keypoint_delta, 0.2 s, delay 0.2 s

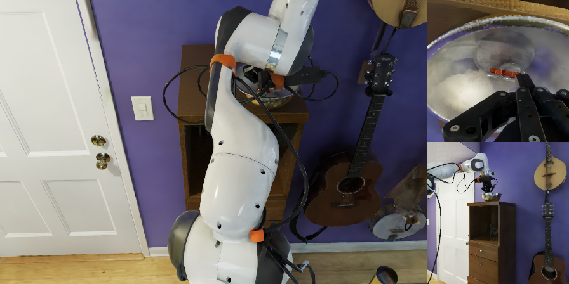R 131 535 819, -10 90 43, -98 0 -21, 2. Camera 1199, 0 68 74, 100 0 0

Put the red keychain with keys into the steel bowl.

R507506498500508484508508486
